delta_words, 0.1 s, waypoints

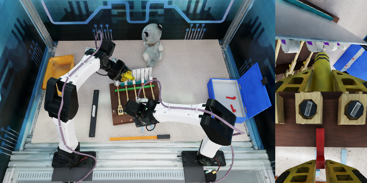R 26 892 349, -7 96 29, 99 2 17, 9. L -49 800 553, 65 76 9, 61 -58 54, 21. Camera 956, 0 87 50, 100 0 0

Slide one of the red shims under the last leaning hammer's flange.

R left 1 away 1 tipright 1 close 9 L left 7 up 5 near 1 tipaway 1 close 21
